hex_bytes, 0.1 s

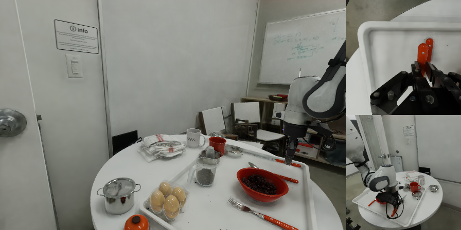R 491 344 633, 0 100 -1, -58 -1 -82, 14. Camera 424, 1 24 97, 100 -3 0

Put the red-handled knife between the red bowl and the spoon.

7EF8AA817800800800FF8
